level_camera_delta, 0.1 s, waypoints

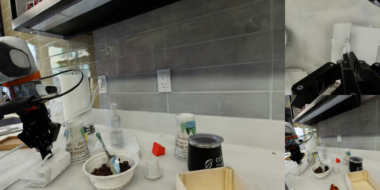R -304 205 490, 20 98 -1, -97 20 11, 8. Camera 276, -1 9 100, 100 7 0

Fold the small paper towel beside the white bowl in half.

R478510500498501503492
